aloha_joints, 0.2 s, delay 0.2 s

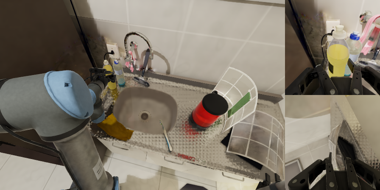R joints -132 -154 -147 109 113 105, 312 -573 75, 94 -30 -18, -5 39 -92, 32. L joints -62 -121 -127 42 73 8, 666 363 152, 90 13 -42, 14 -99 -1, 68. Camera 152 3 792, 53 13 -84, 24 -97 0
[-1.091, -2.111, -2.212, 0.728, 1.267, 0.136, 0.77, -2.300, -2.680, -2.562, 1.907, 1.976, 1.835, 0.37]

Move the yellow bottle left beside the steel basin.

[-1.095, -2.115, -2.203, 0.720, 1.268, 0.127, 0.29, -2.311, -2.651, -2.583, 1.867, 1.985, 1.821, 0.36]
